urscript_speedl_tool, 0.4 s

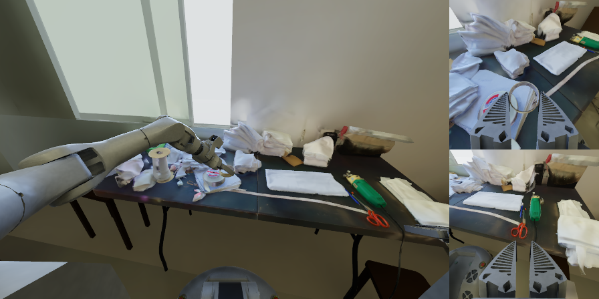R 671 508 383, -5 70 71, 100 0 7, 37. L 10 478 692, 48 74 47, 70 -1 -71, 81. Base. Camera 592, 0 46 89, 100 0 0

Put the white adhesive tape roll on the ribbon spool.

speedl(in_tool([0.000, 0.000, 0.000, 0.00, 0.00, 0.00]), a=5) # right
rq_move(178) # right
speedl(in_tool([-0.019, -0.109, -0.016, 0.05, -0.01, -0.07]), a=5) # left
rq_move(91) # left
set_base([0.000, 0.000, 0.000])
